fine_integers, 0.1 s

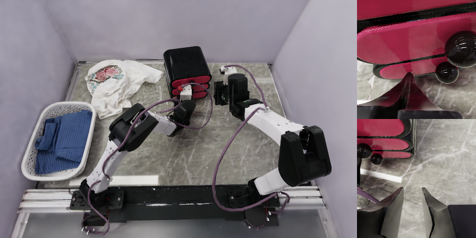R 416 -193 146, 82 19 -54, 23 -97 1, 31. L 465 -25 38, 97 3 -22, 3 -100 -4, 0. Camera -123 9 860, 50 -2 -86, -2 -100 2
41572,-19337,14624,-26514,-3121,-14472,3067,46512,-2537,3760,-24232,19,-19277,0

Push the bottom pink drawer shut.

41586,-19333,14641,-26521,-3122,-14461,3124,46210,-3066,4517,-24386,-16,-19567,0
